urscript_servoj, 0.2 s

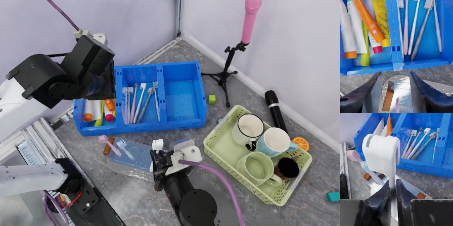R joints 56 91 62 22 -17 10, 230 138 256, 29 95 -11, 93 -31 -22, 6. L joints 3 67 74 -64 -27 -36, 255 375 244, 47 47 -75, 72 -69 3, 33. Camera 145 -3 767, 32 33 -89, 73 -69 0
servoj([0.9703, 1.5813, 1.0747, 0.3907, -0.2902, 0.1759]) # right
rq_move(236) # right
servoj([0.0446, 1.1670, 1.2981, -1.1214, -0.4656, -0.6319]) # left
rq_move(155) # left

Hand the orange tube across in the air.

servoj([1.0537, 1.6613, 1.0665, 0.4909, -0.1491, 0.0344]) # right
rq_move(255) # right
servoj([0.2041, 1.2691, 1.3374, -1.0880, -0.4287, -0.5976]) # left
rq_move(134) # left
